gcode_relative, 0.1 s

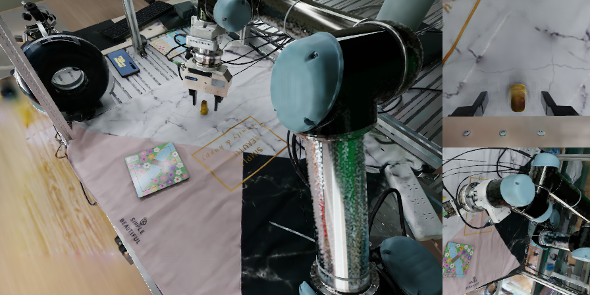R 679 -17 32, -14 20 -97, 84 54 0, 69. Camera 128 376 696, 46 -39 -80, -63 -78 3

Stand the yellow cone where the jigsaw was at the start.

G91 G1 X-0.2 Y0.0 Z18.3 A0.0 B0.0 C0.0 S89.7
